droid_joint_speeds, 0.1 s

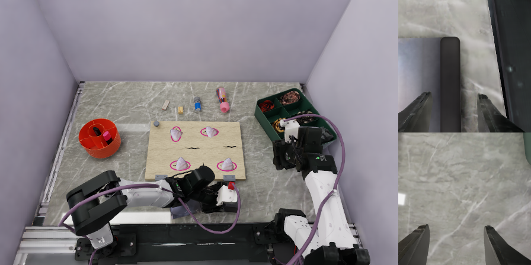R joints -10 52 46 -47 -10 -15, 224 -319 157, 62 8 -78, 16 -99 2, 43. L joints -68 98 47 12 28 20, 99 -105 72, -17 -82 -54, -98 20 0, 35. Camera -152 30 972, 53 -7 -85, -8 -100 3

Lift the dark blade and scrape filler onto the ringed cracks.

[0.00, 0.00, 0.00, 0.00, 0.00, 0.00, 0.50, 0.48, -0.93, -0.15, -1.03, 0.38, 0.39, 0.49]
